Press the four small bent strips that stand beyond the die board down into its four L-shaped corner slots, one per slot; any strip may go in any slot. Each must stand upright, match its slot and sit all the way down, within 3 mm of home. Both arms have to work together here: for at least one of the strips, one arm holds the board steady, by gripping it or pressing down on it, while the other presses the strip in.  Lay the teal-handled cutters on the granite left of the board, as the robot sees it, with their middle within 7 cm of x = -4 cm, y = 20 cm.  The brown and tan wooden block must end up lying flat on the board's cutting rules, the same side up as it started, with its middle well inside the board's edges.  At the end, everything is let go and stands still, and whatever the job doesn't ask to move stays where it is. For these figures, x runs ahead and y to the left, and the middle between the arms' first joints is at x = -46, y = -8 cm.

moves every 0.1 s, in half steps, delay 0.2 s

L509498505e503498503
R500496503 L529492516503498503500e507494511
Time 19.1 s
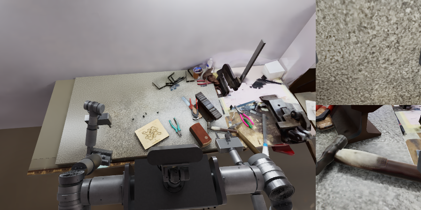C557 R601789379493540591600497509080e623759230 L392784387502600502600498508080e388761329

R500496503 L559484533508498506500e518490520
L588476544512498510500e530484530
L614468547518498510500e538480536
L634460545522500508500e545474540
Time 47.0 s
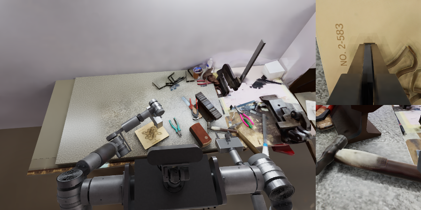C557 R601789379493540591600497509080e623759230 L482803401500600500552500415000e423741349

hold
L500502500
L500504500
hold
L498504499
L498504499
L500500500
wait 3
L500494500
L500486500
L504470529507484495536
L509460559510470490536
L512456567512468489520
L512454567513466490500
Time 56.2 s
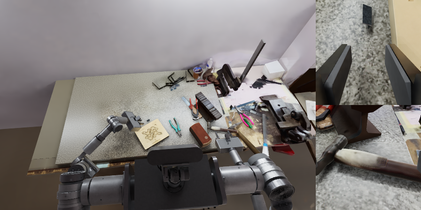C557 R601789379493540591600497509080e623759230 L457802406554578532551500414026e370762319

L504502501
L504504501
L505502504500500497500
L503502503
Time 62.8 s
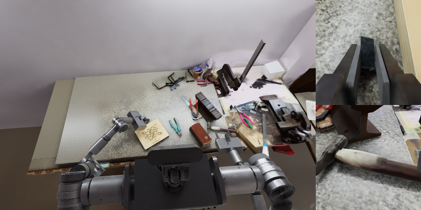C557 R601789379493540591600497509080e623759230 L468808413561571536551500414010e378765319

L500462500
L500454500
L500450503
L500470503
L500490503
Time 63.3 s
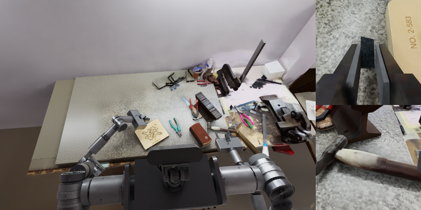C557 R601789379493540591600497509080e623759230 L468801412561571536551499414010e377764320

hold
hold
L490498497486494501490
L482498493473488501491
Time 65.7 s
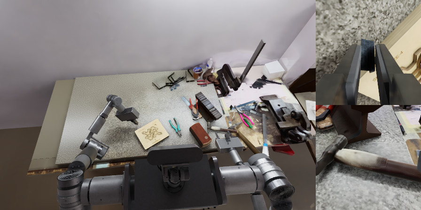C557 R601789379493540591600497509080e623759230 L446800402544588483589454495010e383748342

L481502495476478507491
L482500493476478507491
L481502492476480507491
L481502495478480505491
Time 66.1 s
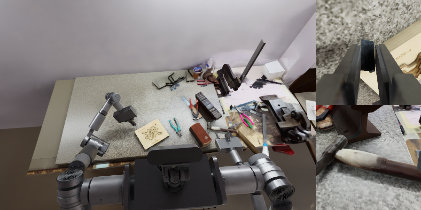C557 R601789379493540591600497509080e623759230 L442801400544586474590460518010e384745345

L481502495476478507491
L481504492476478507491
L490502497487488503491
L491502498489490501491
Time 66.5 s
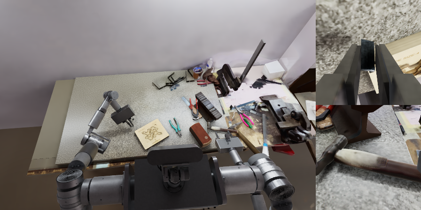C557 R601789379493540591600497509080e623759230 L437802398544583466587470539010e385742347

L487502494483484504491
L488502495486486504491
L490502497487488503491
L488502495486488504491
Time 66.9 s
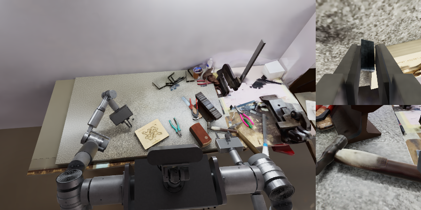C557 R601789379493540591600497509080e623759230 L435802397546580461583477551010e385740348

L490502497487488503491
L493502496490490502491
L493502496492492504491
L493500499493492502491
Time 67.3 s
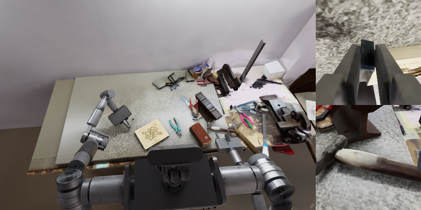C557 R601789379493540591600497509080e623759230 L433803396548577458578484560010e385739349

L493500499492492501491
L494502498492492501491
L494502498493492502491
L494500498493494502491
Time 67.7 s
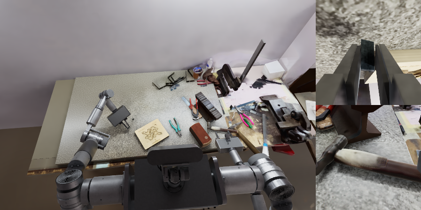C557 R601789379493540591600497509080e623759230 L431803395549575456575489566010e385738350

L496500499
L497500500497496500491
L498500499496496502491
L497502497496496502491
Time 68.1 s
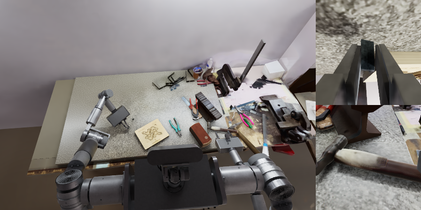C557 R601789379493540591600497509080e623759230 L430804394550574455572493569010e385737351

L496502499496496502491
L496502499494496501491
L496500499494494501491
L496500499496494502491
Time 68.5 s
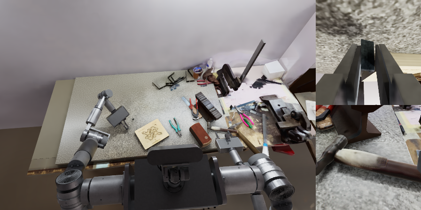C557 R601789379493540591600497509080e623759230 L429804394551573454570496571010e385737351

L496502499
L496502499497496500491
L496502499494496501491
hold
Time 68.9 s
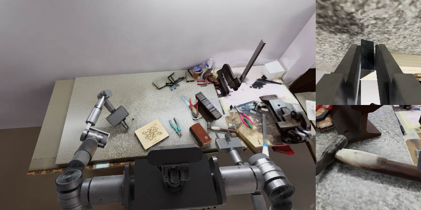C557 R601789379493540591600497509080e623759230 L429804394552572454568498574010e385736351

hold
hold
hold
hold
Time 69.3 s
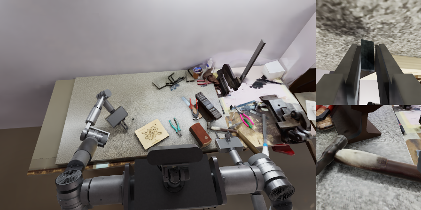C557 R601789379493540591600497509080e623759230 L428805393552571453566501575010e385735352

L500502500
hold
L500502500
L500504500
L501506498
L500504500
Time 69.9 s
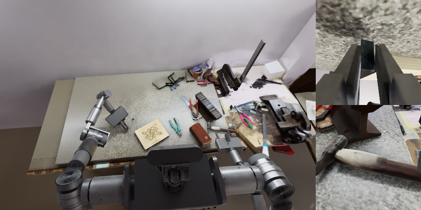C557 R601789379493540591600497509080e623759230 L428805394553571453566500575010e385735352

L498504499
L500504500
L500504500
L498506499
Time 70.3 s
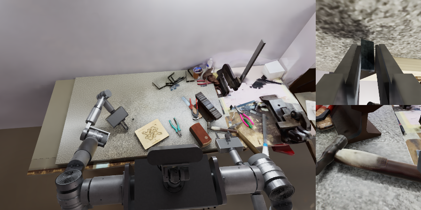C557 R601789379493540591600497509080e623759230 L428805394553571453566500575010e386735352

L500504500
L500504500
L500504500
L500504500
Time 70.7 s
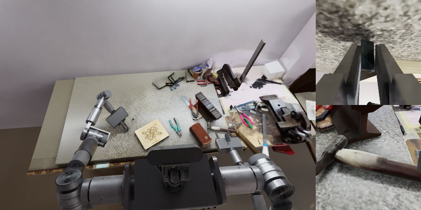C557 R601789379493540591600497509080e623759230 L428806394553571453566500575010e386735352

L500504500
L500504500
L500504500
L500500500
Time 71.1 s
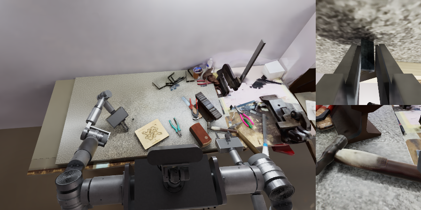C557 R601789379493540591600497509080e623759230 L428807394553571453566500575010e386734352

L500500500
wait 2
L500502500500500500527
L500500500500500500527
L500500500500500500514
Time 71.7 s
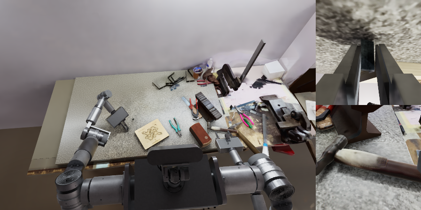C557 R601789379493540591600497509080e623759230 L428807394553571454566500575016e386734353

hold
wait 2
L493496505
L487494510
L487492513
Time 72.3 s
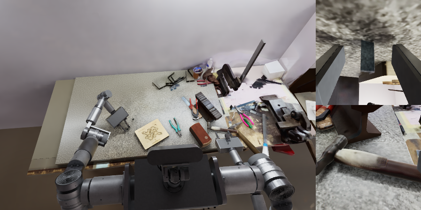C557 R601789379493540591600497509080e623759230 L428807394553571453566500575036e387733353

L489490514
L492466509
L499442504
L502440504
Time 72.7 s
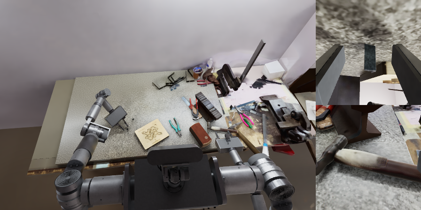C557 R601789379493540591600497509080e623759230 L426805396553571453566500575036e387728356

L496442499
L497466500
L499494502
hold
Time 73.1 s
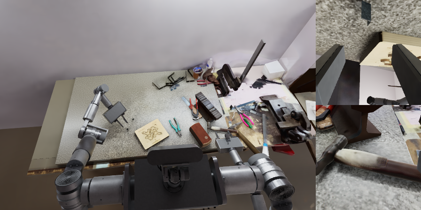C557 R601789379493540591600497509080e623759230 L426793396552571453567500575036e384731354

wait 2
L497502500503502500500e500500500
L494506501507510501500e498504499
L490510500514518501500e500506497
L489514501523528501500e496514492
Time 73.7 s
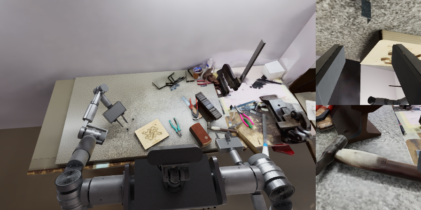C557 R601789379493540591600497509080e623759230 L426792396552572453568499573036e383731353

L486518501528538500500e496516489
L484520500530544501500e495520488
L486520499534552502500e494522485
L488518498536558501500e494526482
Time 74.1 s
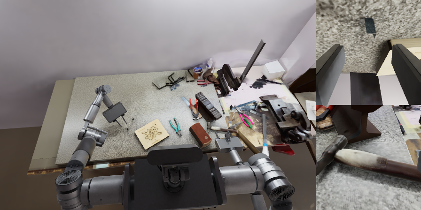C557 R601789379493540591600497509080e623759230 L423795397541580456583487554036e383734352

L491516498536564501500e494526482
L496514499534568500500e494526482
L503510497533570501500e495526481
L507506495531570500500e494528479
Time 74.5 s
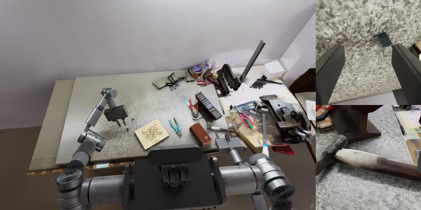C557 R601789379493540591600497509080e623759230 L421799397522591465598479506036e382739349

L514504493528572500500e495526478
L519500490526570500500e495524481
L523496488524566499500e495524481
L521496487521560499500e495522481
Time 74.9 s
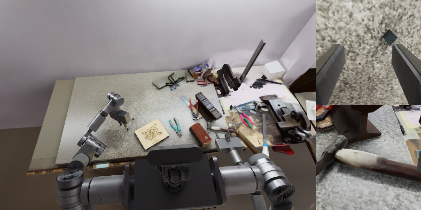C557 R601789379493540591600497509080e623759230 L422799397508597479588483456036e381743345

L524496483517554501500e497520482
L523494485514548501500e499516486
L521492487513540500500e497514487
L516494490508528499500e496510489
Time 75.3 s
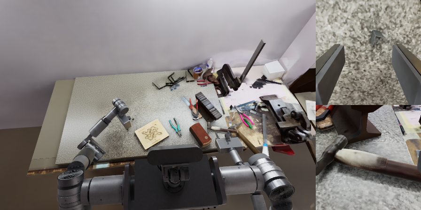C557 R601789379493540591600497509080e623759230 L427798395501600494555495416036e380748341

L508498494506514499500e498506493
L503500497e498504496
hold
hold
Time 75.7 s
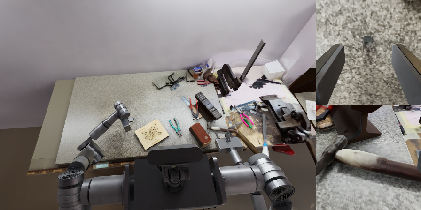C557 R601789379493540591600497509080e623759230 L430797393500600500539500408036e380750339

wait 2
L499518502e499504494
L496556502500504500500e496516483
L493564496e495518481
L494534495e499510489
